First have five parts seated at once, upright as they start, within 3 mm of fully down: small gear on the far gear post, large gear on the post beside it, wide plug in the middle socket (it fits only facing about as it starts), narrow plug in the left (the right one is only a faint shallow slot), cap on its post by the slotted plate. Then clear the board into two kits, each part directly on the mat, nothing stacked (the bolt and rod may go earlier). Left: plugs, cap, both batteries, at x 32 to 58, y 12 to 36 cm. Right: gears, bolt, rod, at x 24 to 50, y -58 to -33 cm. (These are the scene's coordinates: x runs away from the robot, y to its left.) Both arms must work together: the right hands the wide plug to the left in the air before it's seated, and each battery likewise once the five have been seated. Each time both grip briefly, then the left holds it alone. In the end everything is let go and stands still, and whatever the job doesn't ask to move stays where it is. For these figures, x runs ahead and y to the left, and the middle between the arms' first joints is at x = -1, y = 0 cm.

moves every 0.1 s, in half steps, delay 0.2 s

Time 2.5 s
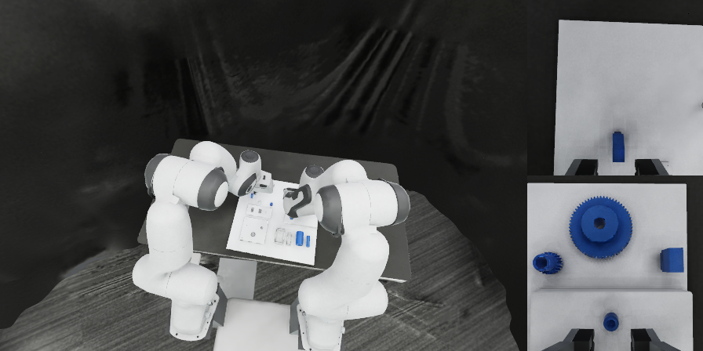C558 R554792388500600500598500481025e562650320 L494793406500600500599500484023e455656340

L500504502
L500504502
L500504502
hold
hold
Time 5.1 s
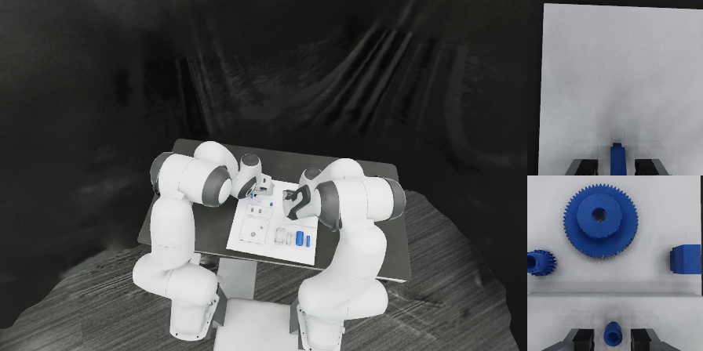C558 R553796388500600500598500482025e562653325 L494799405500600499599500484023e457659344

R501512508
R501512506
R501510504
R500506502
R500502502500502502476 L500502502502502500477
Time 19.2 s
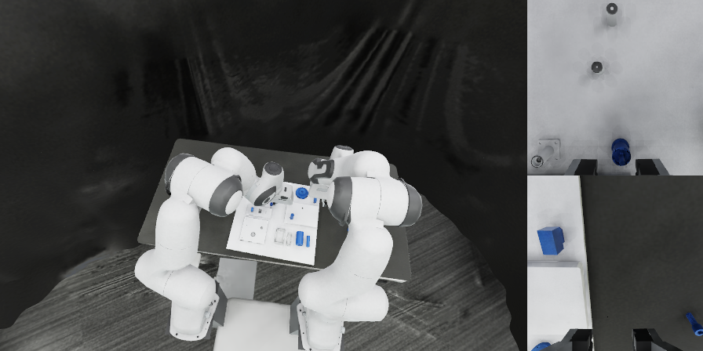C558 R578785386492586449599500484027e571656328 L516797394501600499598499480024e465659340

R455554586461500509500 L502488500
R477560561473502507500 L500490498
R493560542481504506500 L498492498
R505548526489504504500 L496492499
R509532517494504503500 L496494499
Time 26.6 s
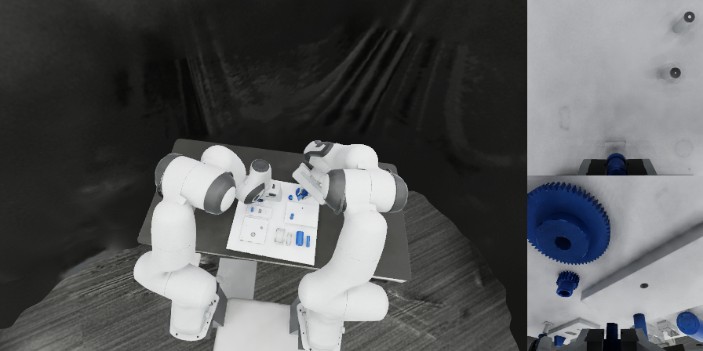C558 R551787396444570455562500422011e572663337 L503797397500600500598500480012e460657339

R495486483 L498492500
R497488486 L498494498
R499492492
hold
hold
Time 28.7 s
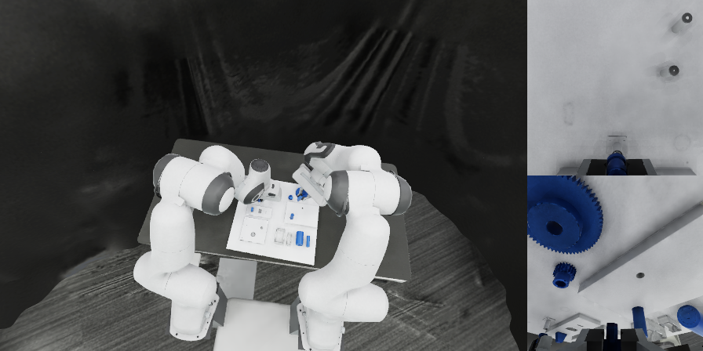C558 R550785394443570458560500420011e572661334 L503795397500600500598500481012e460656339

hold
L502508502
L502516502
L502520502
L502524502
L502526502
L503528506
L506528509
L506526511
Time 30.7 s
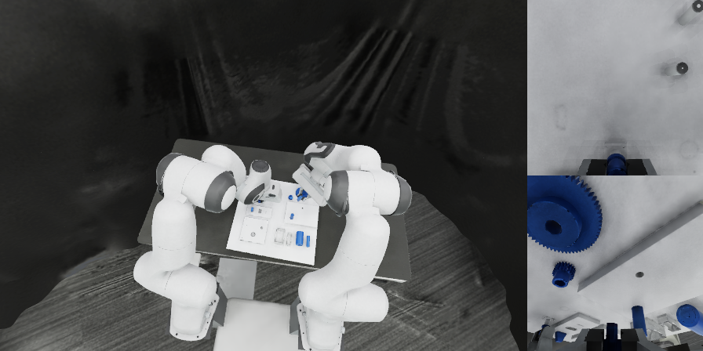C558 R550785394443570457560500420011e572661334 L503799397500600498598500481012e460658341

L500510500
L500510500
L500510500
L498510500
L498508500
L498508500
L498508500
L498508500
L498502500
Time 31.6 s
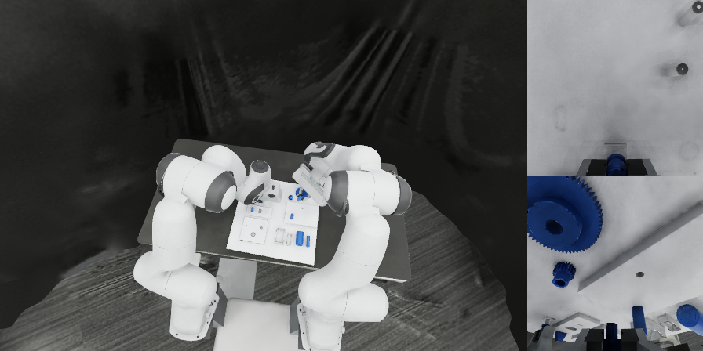C558 R550785394443570457560500420011e572661334 L503799397500600499598500481012e461658341

L498496500
L498494500502502502517
L498494500502502502517
L498490498502502502516
L497488496
L497480496
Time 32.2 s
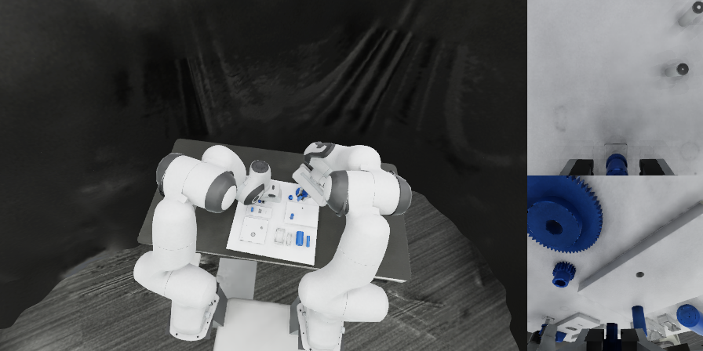C558 R550785394443570457560500420011e572661334 L503799397500600499598500481030e461658341

L497474496
L497464496
L497456496
L497446492
L494438491
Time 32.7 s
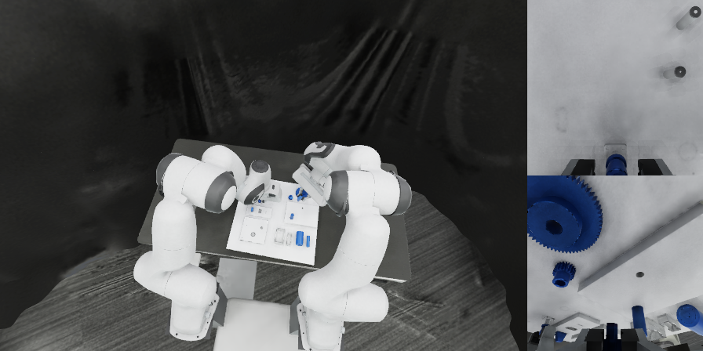C558 R550785394443570457560500420011e572661334 L503797398500600500598500481027e460657339

L502436487502508500500
L507436484506514497500
L529442479511524492500
L546448475514532489500
L562458474518538489500
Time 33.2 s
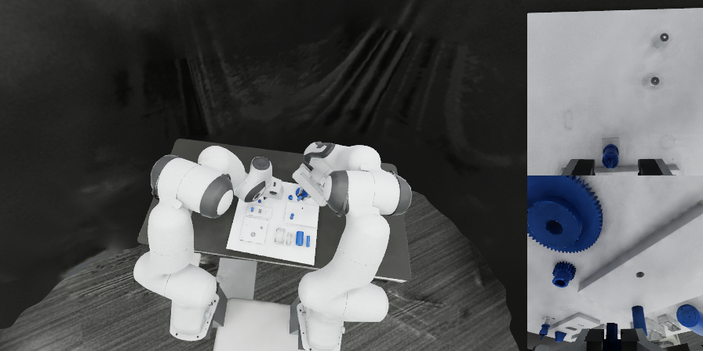C558 R550785394443570457560500420011e572661334 L507789398503600505596499473027e459654335

L571466475520542488500
L577474474522544488500
L579478475522544488500
L581480475522544488500
L582484479522544488500
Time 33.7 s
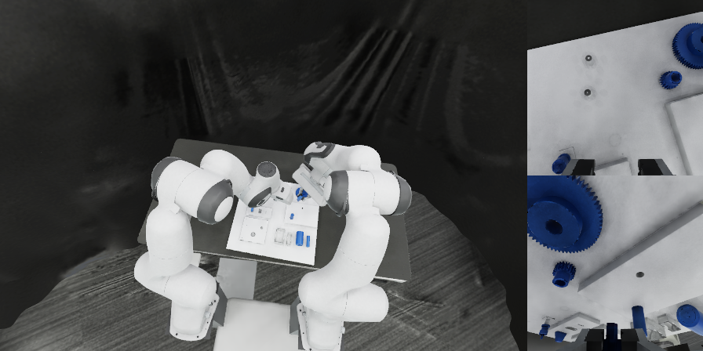C558 R550785394443570457560500420011e572661334 L520784394513598514587496451027e461653332

L582488481522544488500
L582494483522544488500
L573496489519540491500
L568498494517536493500
L556498504513528494500
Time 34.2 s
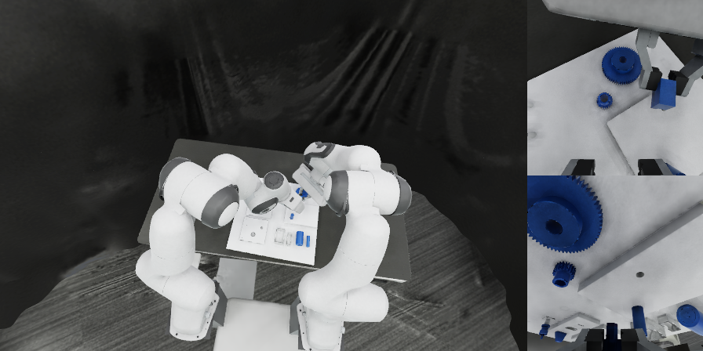C558 R550785394443570457560500420011e572661334 L535781389527594522570497429027e465653331

L545498510511522496500
L529500513508514497500
L519502513506508499500
L512502512504506499500
L510502512504504499500
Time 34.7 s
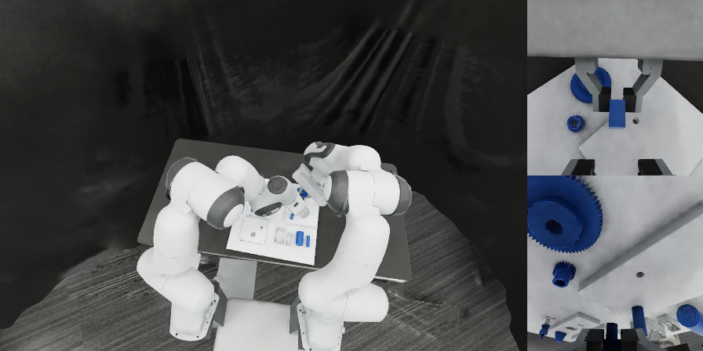C558 R550785394443570457560500420011e572661334 L541781388532592524562499421027e468655332

L512500510
L510500510
L510500508
L507502507
L505502503
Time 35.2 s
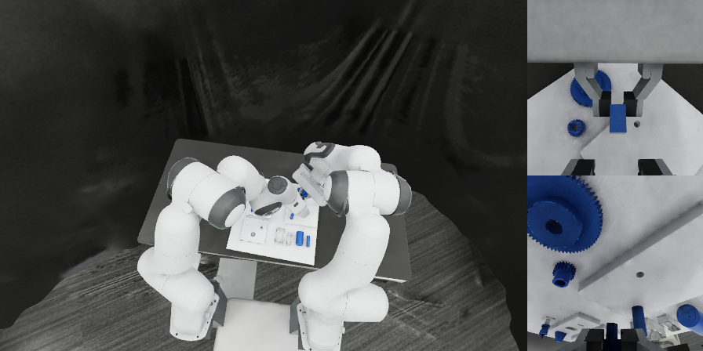C558 R550785394443570457560500420011e572661334 L542781388533591525560500420027e468655332

hold
hold
hold
hold
hold
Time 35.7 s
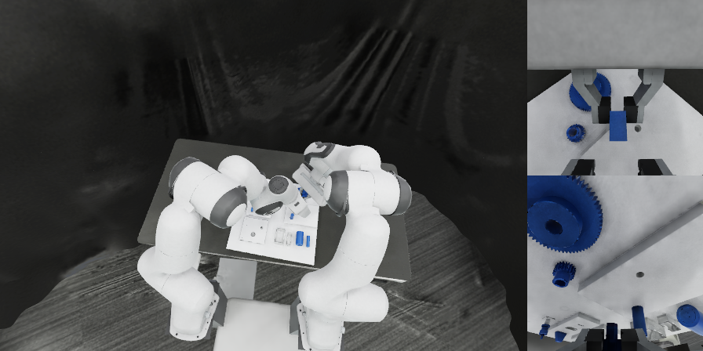C558 R550785394443570457560500420011e572661334 L543781389533591525560500420027e469656333

hold
L507500503
L514502508
L519504513
L523508514
L521512513
L516512509
L509510506
L505506505
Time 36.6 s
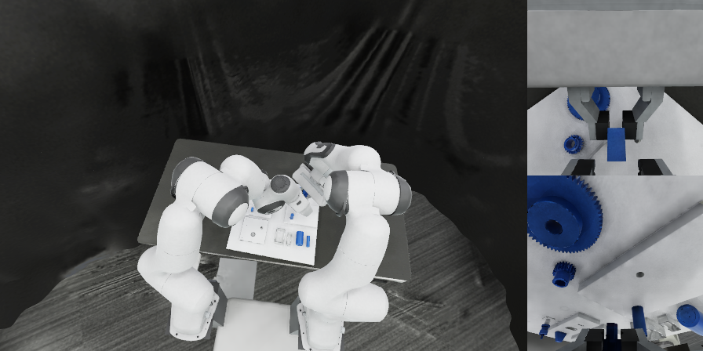C558 R550785394443570457560500420011e572661334 L546782391534591525559500420027e470657334

L503504504
hold
hold
hold
hold
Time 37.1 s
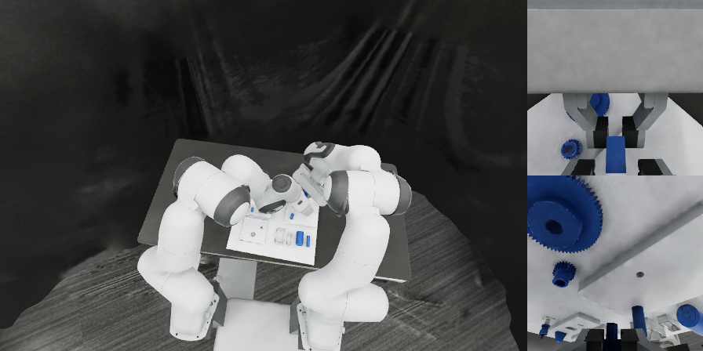C558 R550785394443570457560500420011e572661334 L547782392533591525560500420027e471658335

hold
L500500500500500500473
L500500500500500500473
L500500500500500500489
L500500500500500500490
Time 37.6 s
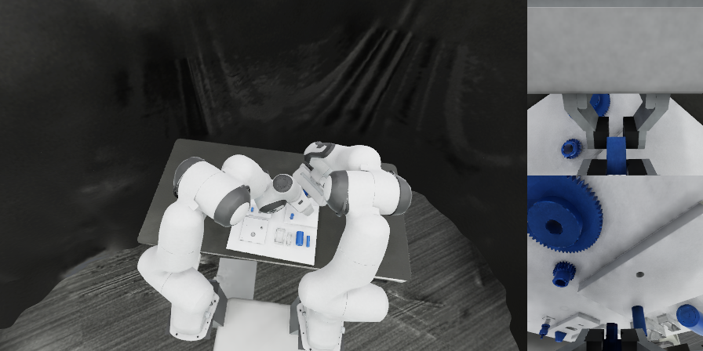C558 R550785394443570457560500420011e572661334 L547782392533591525560500420011e471658335

L500500500500500500490
L500500500500500500490
hold
hold
R500502500500500500515
R500500500500500500515
R500500500500500500514
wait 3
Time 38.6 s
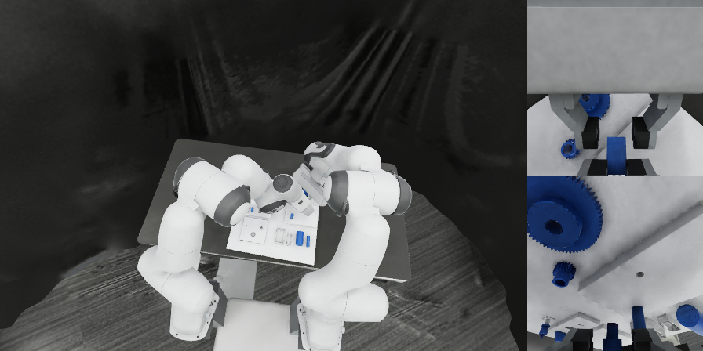C558 R550784394443570457560500420025e572660334 L547783392533591525560500420011e471658334

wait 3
R505496503 L491498494
R509490506 L484498489
R514482512 L472496479
R521474516 L462494470
R522478518506496497523 L449490465500492500490
R518484519511490494523 L441480464502484498490
R514494522520480488514 L420474464502470498490
R511502526527474483500 L404470463502460498490
R504512534533468480500 L391472461501454496490
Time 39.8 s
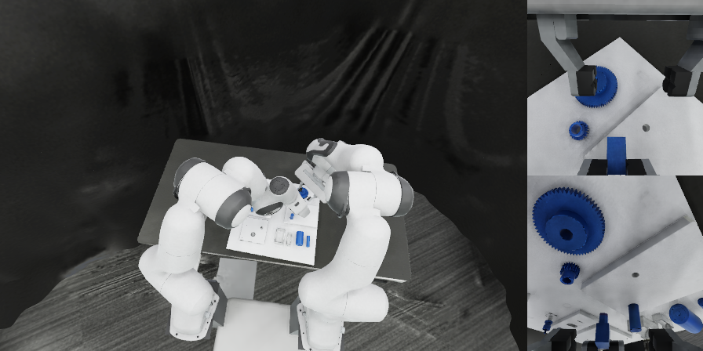C558 R554781396446573458564502423049e572659333 L540784390529592527565501424011e472657331

R498516533536466477500 L387474460499452494490
R494520532536464477500 L385482458499450494490
R494522525538464477500 L385488460499450494490
R496522523538464477500 L389502459499450494490
R498522521538466477500 L395516458499450492490
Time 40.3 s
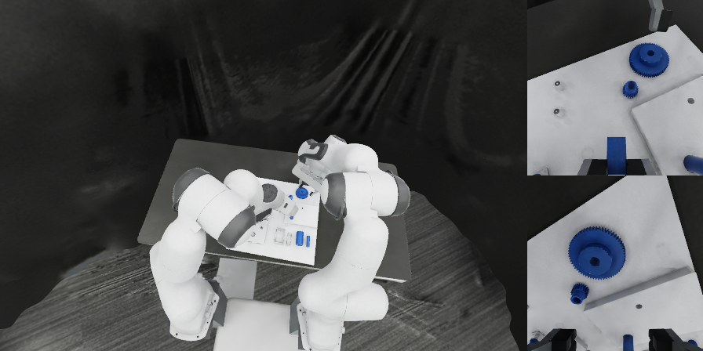C558 R555784403469589467581507442049e568658331 L518783389517591537587504450011e475653318

R497522519537466479500 L412534461499454492490
R499522518537464479500 L427550469499456494490
R501522516537464479500 L451554478499466496490
R501524516536464477500 L473554485502474498490
R500524512535468479500 L488548488502484498490
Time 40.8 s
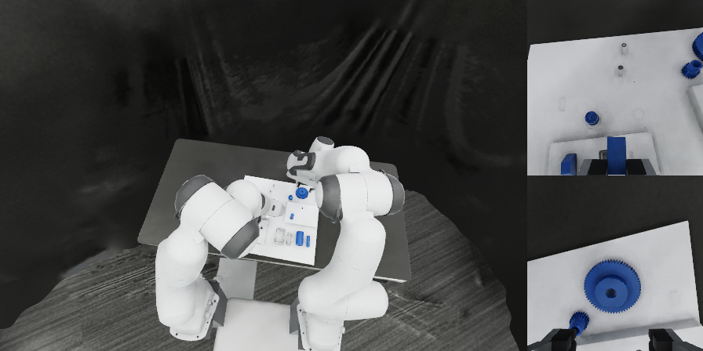C558 R555788408488598484593506464049e564657331 L504788385508592539597502475011e479653314

R499522506531470482500 L494542491501492496490
R498522502522480488500 L497528494501494496490
R500524498515486491500 L498518498
R502518500509494496500 L500510500
R500514502506498497500 L502506498
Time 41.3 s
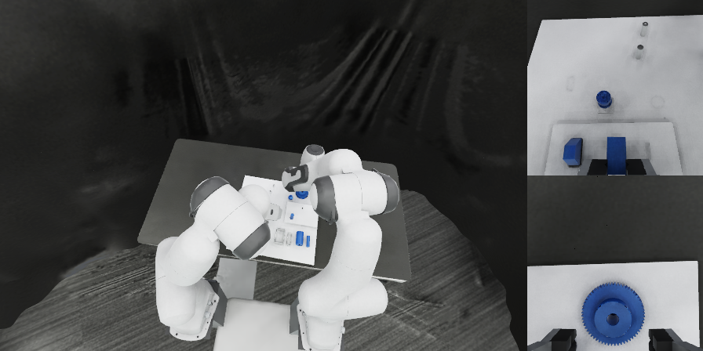C558 R555791409499600498598501480049e561657331 L503793384506591540598503480011e485657316

R501512504 L502506498
R499510504 L499506496
R499510504 L497506496
R497510505 L498506498
R498510502 L498504498
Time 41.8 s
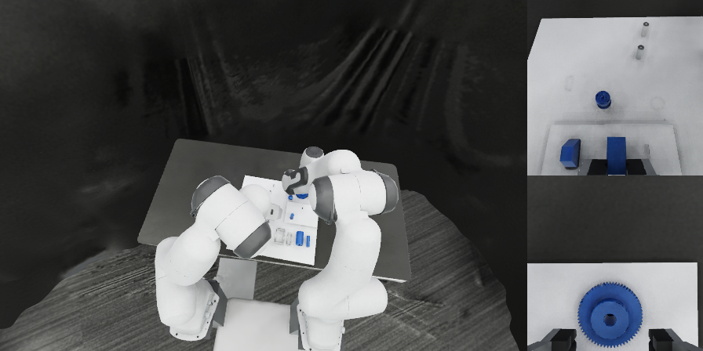C558 R555792409500600499598500480049e561657331 L503794384507591541598501481011e485658317

R498510500
R498510500
R500506502
hold
hold
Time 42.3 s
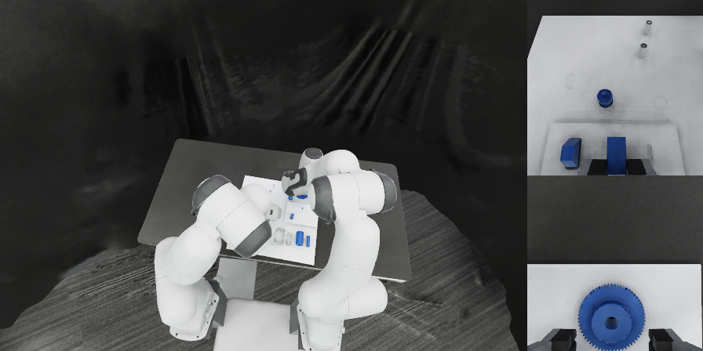C558 R555793409500600500598500481049e560658331 L503794384507591541598500481011e485658317

hold
hold
hold
hold
hold
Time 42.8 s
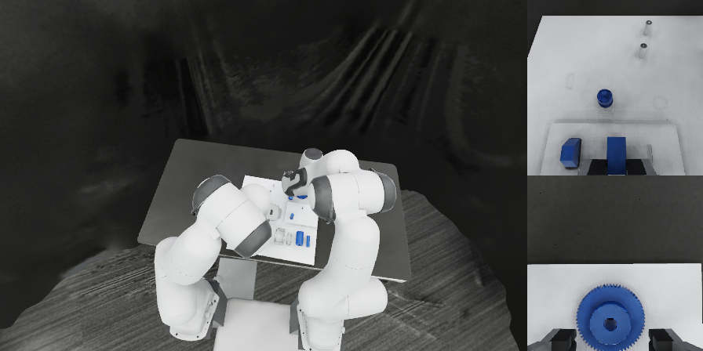C558 R555793409500600500598500480049e560658331 L503794384507591541598500481011e485658317

hold
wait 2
L498504498
L497510496
L495514497
L495520497
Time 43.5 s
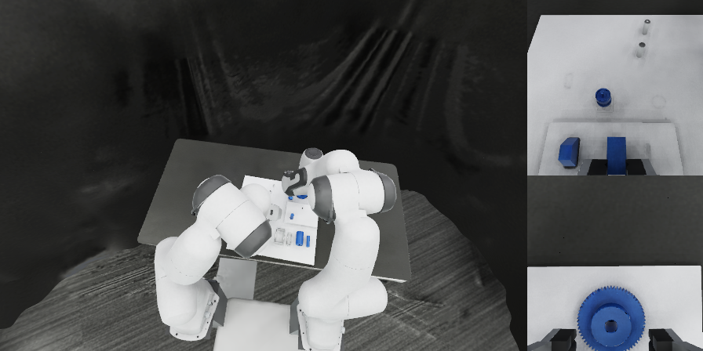C558 R555793410500600500598500480049e560658331 L503794383508591541598500481011e485658317

L495522497
L496524499
L498524500
L498526502
L501524504
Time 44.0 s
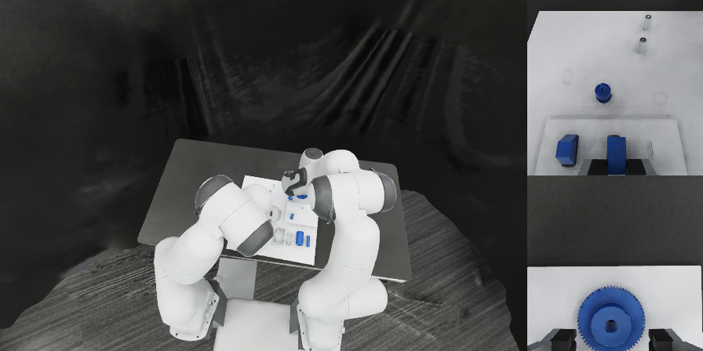C558 R555793410500600500598500480049e560658331 L503796383508591541598500481011e486660318

L501524508
L504524511
L506522513
L507522515
L504522513
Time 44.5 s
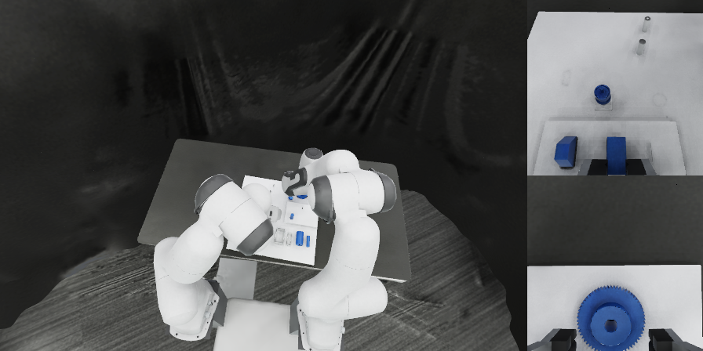C558 R555793410500600500598500480049e560658331 L503796383509591541598499481011e486660319

L503522508
L500522502
L500520500
L500516500
L500512500
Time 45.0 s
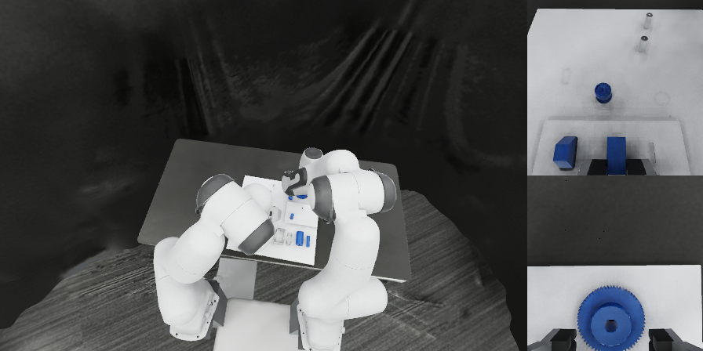C558 R555793410500600500598500480049e560658331 L503797383508591541598500481011e487661320

L500512500
L500512500
L500512500
L500512500
L500510500
L500510500
L500506500
hold
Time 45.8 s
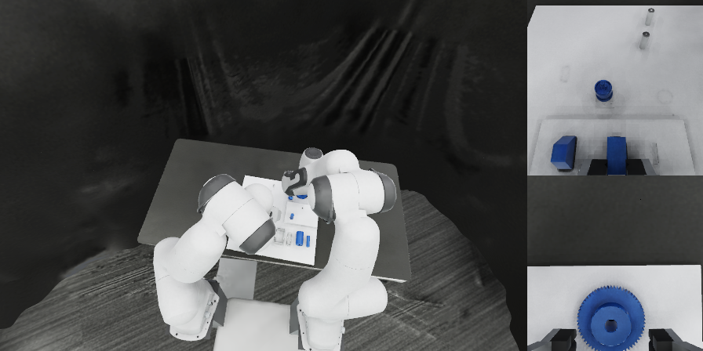C558 R555793410500600500598500480049e560658332 L503799383508591541598500481011e488661320

hold
R498510502 L500496498
R497522507 L500490498
R497532507 L500488498500500502515
R497540509502498502500 L500488498500500502515
R499538506 L500484498500500502515
R499532504 L497482496
R501522504 L497474496
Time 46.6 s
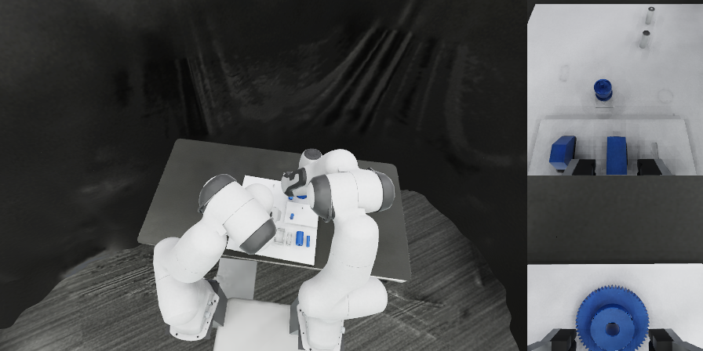C558 R555797409500600499598500481049e560659333 L503799383508591541598500481026e488662320

R503512506 L497464496
R503508506 L497452494
R503506508 L499440494
R503506508 L481436495494500501500
R503506508 L460436495486502503500
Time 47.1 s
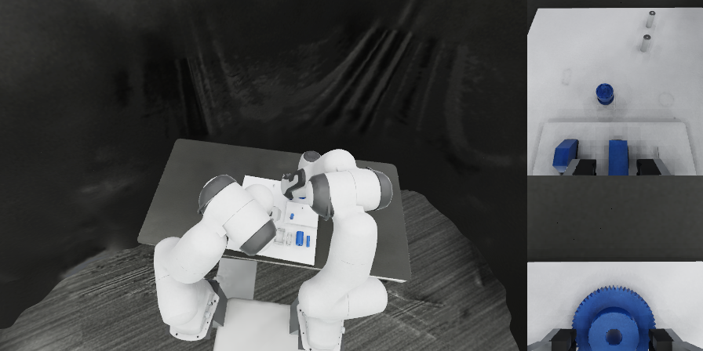C558 R555798409500600499598500481049e560661335 L503797385507591542598501481025e486660320

R503506506 L419450501476502502500
R502506502 L389460506470502503500
R500504500500498500471 L364468515464504503500
R500502500500498500471 L355470518464504501500
R500496498500498500487 L353470521464504501500e313452532
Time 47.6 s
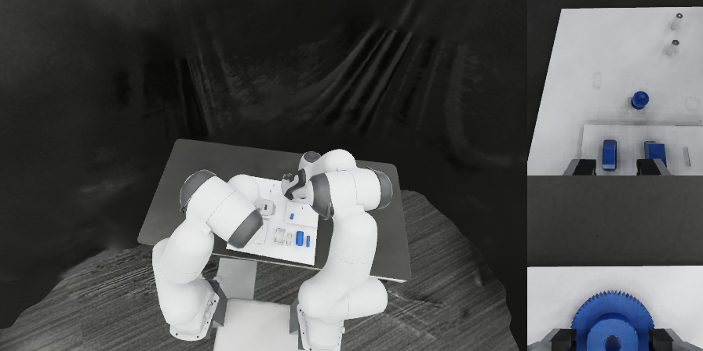C558 R555799410499600501598501480033e560661335 L491794387502595530599503483025e474654323

R499494496500500500488 L349472521462506503500e331462512
R499486496500500500488 L350474523464508504500e360470499
R499480496 L351476529464508504500e387478492
R499468496 L377476528472506505500e420482486
R499458496 L413476524480506502500
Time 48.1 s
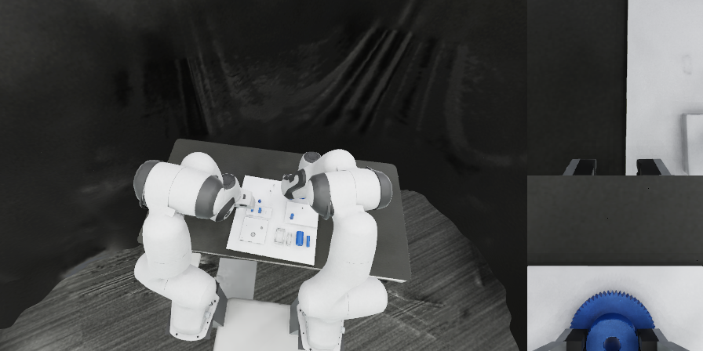C558 R555799410499600501598501481033e560661335 L464794391501600506599501483025e450650332

R501446494 L463478511490506502500
R501436492 L496480501494506501500
R479434487 L509480496498506500500
R459436485 L506480497
R418450484 L502480498
